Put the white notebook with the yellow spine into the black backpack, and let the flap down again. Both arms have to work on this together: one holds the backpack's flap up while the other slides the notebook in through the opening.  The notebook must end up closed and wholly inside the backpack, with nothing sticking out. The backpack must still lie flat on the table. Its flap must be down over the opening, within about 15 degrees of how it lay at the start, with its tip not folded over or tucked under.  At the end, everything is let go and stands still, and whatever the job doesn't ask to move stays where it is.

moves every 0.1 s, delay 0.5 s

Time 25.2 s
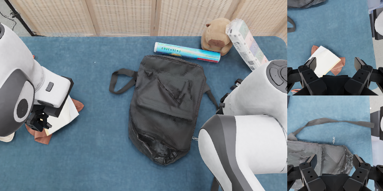C569 R557661286501600500480500402075e565560172 L438653295496600492471491405079e440557184

R477523496502508499500 L487513502497512502500
R477524496501508499495 L487514503497511501500
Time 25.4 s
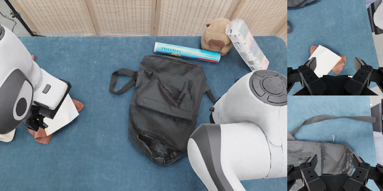C569 R552666285502600501474501403071e564559173 L435656295494599490463489408079e440556187

R478523497501509499495 L486513503498511501500
R478522496502508499500 L486513502497510501500
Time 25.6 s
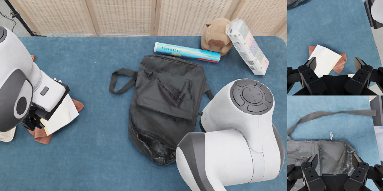C569 R548670284503600502469502405069e563559175 L433658296493599489455487411077e439556189

R486514498502504500500 L492508501498506501500
R490510499501503500495 L494506501499505501494
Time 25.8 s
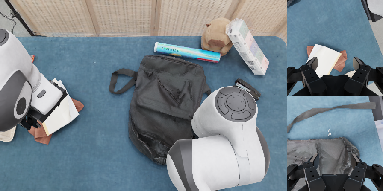C569 R543675282504600503463504407065e563558178 L430661296490599488448484416074e439555191

R490510499500504500495 L494505502499506501494
R488512498500504499500 L493507501499506500500
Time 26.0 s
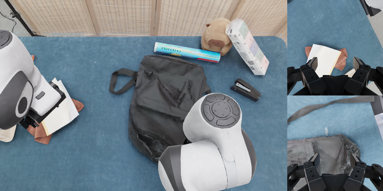C569 R539680282505600503457505410060e561556181 L427664296488598487441482421074e438554194

R491509499501504500500 L494506501499504500500
R494506500501503500500 L495504501499503500500
